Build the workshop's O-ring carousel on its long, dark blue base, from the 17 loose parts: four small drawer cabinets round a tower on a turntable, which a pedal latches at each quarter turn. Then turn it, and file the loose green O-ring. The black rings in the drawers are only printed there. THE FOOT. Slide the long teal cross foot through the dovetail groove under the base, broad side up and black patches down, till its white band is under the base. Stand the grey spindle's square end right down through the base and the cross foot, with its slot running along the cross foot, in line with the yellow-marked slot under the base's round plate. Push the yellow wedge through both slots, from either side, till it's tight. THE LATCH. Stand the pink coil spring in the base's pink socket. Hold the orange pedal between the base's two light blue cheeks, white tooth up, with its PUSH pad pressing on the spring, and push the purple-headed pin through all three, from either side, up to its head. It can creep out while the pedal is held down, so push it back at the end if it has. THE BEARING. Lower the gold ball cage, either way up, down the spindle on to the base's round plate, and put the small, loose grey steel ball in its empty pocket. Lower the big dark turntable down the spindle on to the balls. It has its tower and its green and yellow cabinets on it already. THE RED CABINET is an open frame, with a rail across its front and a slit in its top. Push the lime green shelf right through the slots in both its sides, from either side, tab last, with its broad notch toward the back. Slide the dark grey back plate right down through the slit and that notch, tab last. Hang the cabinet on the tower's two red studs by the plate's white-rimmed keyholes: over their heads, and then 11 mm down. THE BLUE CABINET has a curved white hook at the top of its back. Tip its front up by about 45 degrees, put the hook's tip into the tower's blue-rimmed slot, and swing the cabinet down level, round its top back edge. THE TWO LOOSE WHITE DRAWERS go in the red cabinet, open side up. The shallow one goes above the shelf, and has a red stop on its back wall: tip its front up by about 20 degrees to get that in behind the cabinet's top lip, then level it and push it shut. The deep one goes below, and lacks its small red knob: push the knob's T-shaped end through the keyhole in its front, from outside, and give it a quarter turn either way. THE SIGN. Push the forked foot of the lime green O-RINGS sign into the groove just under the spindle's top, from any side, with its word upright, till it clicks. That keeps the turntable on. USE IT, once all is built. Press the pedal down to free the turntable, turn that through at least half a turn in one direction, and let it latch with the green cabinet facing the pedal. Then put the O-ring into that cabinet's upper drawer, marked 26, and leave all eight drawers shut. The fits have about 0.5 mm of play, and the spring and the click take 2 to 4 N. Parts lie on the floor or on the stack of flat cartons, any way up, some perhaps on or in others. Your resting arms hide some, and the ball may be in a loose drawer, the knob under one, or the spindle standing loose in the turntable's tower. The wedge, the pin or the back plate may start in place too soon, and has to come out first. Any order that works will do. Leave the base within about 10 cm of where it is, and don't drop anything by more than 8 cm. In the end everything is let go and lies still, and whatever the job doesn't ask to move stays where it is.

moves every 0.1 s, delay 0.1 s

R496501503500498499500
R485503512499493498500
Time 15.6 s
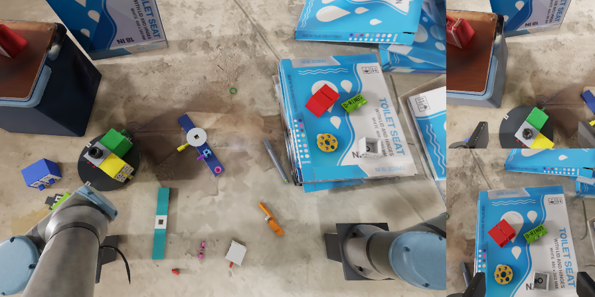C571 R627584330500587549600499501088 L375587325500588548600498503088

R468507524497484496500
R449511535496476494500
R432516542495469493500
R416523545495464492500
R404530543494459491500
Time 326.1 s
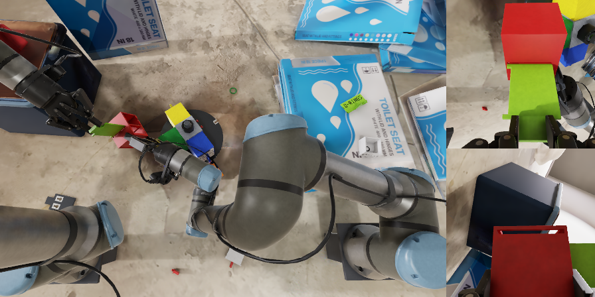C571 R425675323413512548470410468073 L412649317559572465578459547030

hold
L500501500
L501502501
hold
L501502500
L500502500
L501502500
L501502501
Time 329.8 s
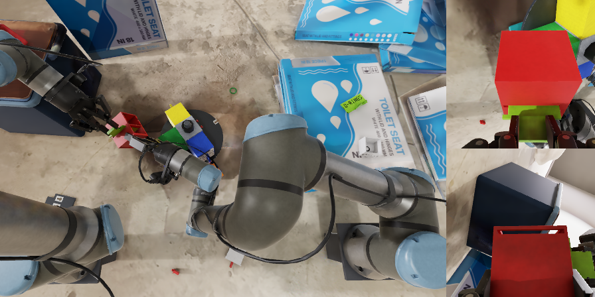C571 R425675323413512548470410468073 L417663322559572465578459547030

L501503501
L501503501
L501503501
L501502501
L501502501
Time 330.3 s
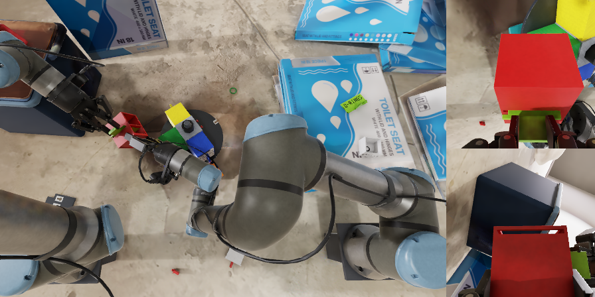C571 R425676323413512548470410468073 L417665322559572465578459547030

L501502501
L501503501
L500503501
L500503501
L501502501
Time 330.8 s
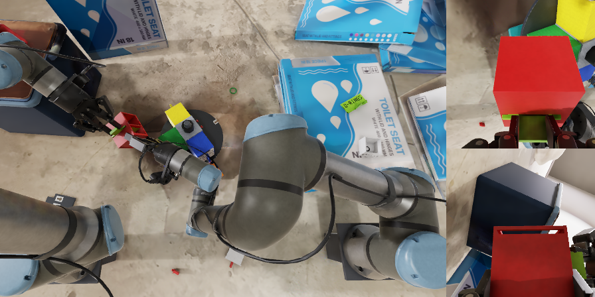C571 R425676323413512548470410468073 L417666323559572465578459547030

L501503501
L501502501
hold
hold
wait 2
L500500500500500500516
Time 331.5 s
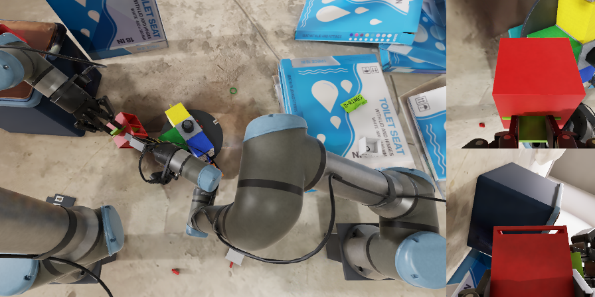C571 R425676323413512548470410468073 L418666323559572465578459547030

L500500500500500500516
L500500500500500500516
L500500500500500500510
hold
hold
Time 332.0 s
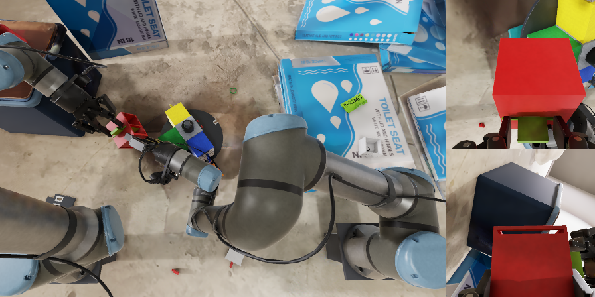C571 R425676323413512548470410468073 L418666323559572465578459547046

L486484508500500500508
L472467515500500500508
L459456509505504499507
L457458497509507499500
L455462483514511498500
L455464478515511498500
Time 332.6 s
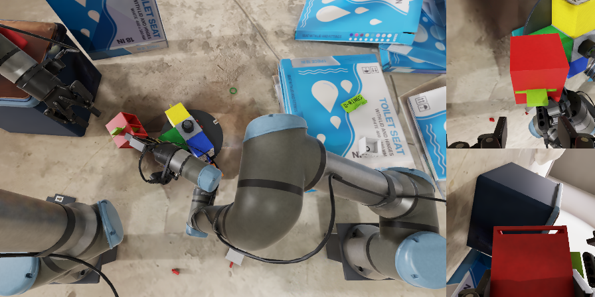C571 R425676323413512548470410468073 L404652324558574466580455539054

L456465472517512498500
L456466472517512498500
L456466472517513498500
L456466473517513498500
L456465473517513498500
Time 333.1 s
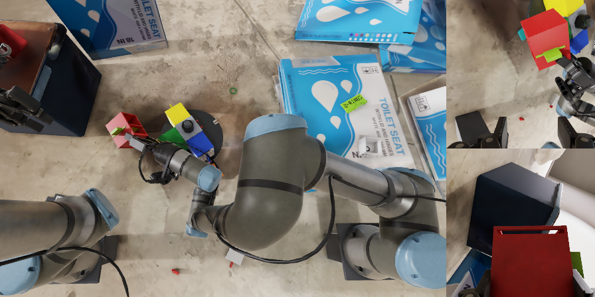C571 R425676323413512548470410468073 L382634311555580477583445506054

L456465472517512498500
L472477482510508499500
L488490492504503500500
hold
hold
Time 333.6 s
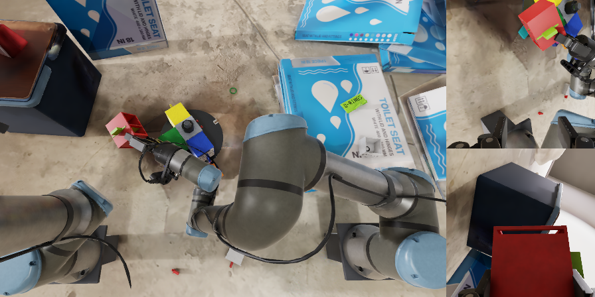C571 R425676323413512548470410468073 L371626304554582483582444489054

hold
L497503502502502500500
L490512508507506501500
L481524515513513502500
L474534520518518503500
L470538522520522504500
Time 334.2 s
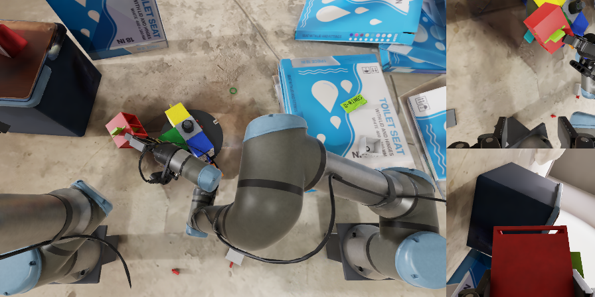C571 R425676323413512548470410468073 L366631308550585486581448475054

L469539522521523505500
L472535520519523505500
L477529516515519504500
L485519510509513503500
L493509504504505502500
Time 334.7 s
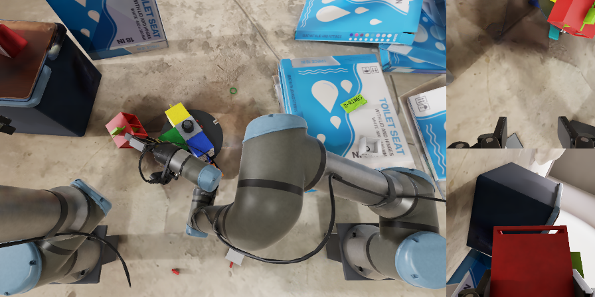C571 R425676323413512548470410468073 L354647317541591496569466436054

L499502500
hold
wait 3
L498502500500501500500
L493509500501502500500
L486518499503505501500
